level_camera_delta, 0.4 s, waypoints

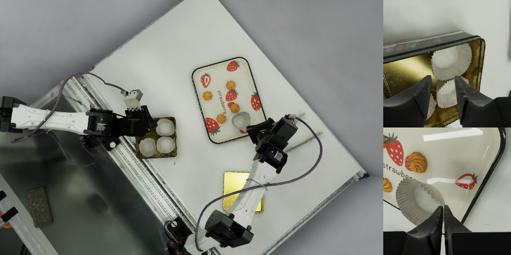R 233 850 72, 7 86 50, 51 40 -76, 2. L -166 868 87, 41 84 35, 89 -45 2, 26. Camera 957, 0 100 8, 100 0 0

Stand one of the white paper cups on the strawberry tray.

R524537500501496503498 L500500500500500500501
